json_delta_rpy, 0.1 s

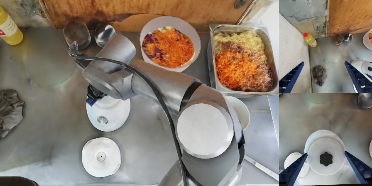R 419 -124 184, 15 17 -97, 77 -64 1, 99. L 537 219 506, 57 -8 -82, -14 -99 0, 101. Camera 156 -211 873, 35 -5 -94, -1 -100 5

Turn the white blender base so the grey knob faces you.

{"right": {"position": {"x": -0.3, "y": 0.2, "z": 0.3}, "rotation": {"roll": 0.0, "pitch": 0.3, "yaw": 2.3}, "grip": 0.60}}
